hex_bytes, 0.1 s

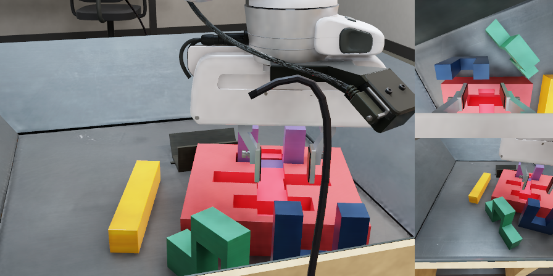R 84 256 507, 1 100 -4, -100 2 8, 51. Camera 390, 0 39 92, 100 0 0

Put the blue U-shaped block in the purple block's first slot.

8227FB809800800800573
